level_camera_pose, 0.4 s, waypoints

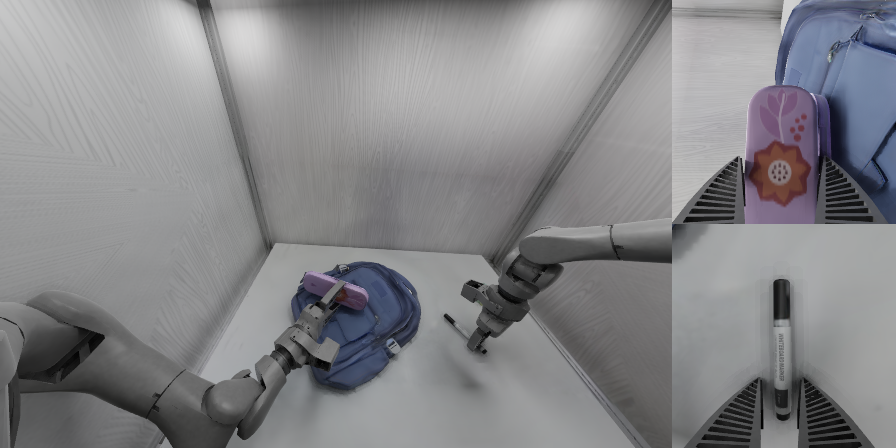R 453 659 297, 2 100 -3, 88 0 47, 39. L 9 534 387, 53 18 83, -15 98 -12, 83. Base. Camera 675, 0 55 83, 100 0 0
R613665324502600497588500547039 L502633347553518583485598488083 B500500500

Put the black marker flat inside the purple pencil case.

R613665325502600497588500547040 L502633347553518583485598488077
